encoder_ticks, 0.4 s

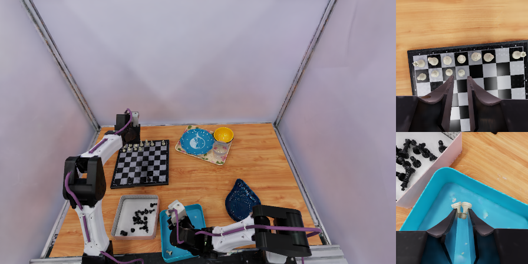R joints 82 97 38 21 39 27, 145 58 50, 70 52 -49, 59 -80 0, 16. L joints -4 119 93 -17 -1 0, 549 275 111, 72 -3 -69, -5 -100 -1, 20. Camera -108 -16 886, 67 -4 -74, -4 -100 1
2980,3154,2477,2288,2487,2351,16,2004,3402,3107,1854,2037,2048,20

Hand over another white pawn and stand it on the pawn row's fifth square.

2995,3152,2451,2252,2482,2386,11,2004,3381,3119,1842,2037,2049,20
